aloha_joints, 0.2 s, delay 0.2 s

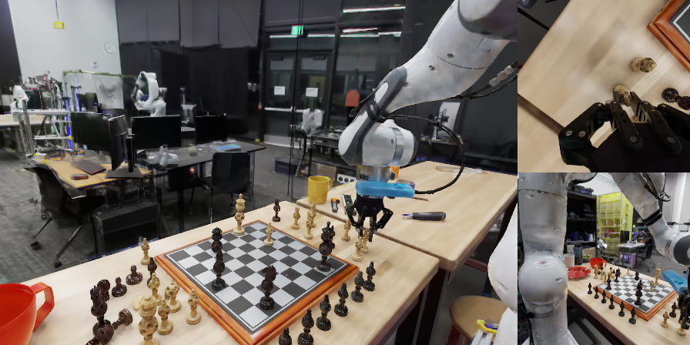R joints -16 4 -20 -136 5 133 8, 377 -273 44, -9 10 -99, 75 66 0, 20. Camera 50 477 420, 70 -67 -25, -68 -73 4
[-0.283, 0.069, -0.356, -2.380, 0.091, 2.322, 0.145, 0.24]

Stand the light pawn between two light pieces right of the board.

[-0.274, 0.075, -0.368, -2.371, 0.092, 2.317, 0.145, 0.00]
